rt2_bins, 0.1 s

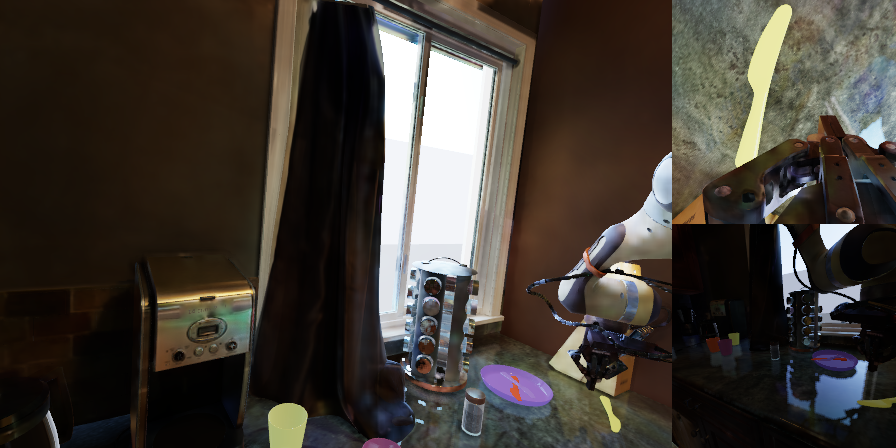R 403 -458 70, 8 -5 -100, 76 65 2, 0. Camera 52 587 523, 86 -51 -9, -50 -86 8

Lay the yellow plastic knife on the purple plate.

0 127 126 128 127 127 126 150
